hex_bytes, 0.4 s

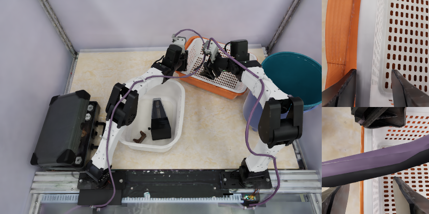R 164 768 616, -74 48 48, 46 -16 87, 42. L 79 852 727, 40 47 79, 92 -17 -36, 34. Camera 968, -3 88 48, 100 4 0

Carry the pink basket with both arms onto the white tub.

80080080080080080083181681A7FA7FD8018019CD
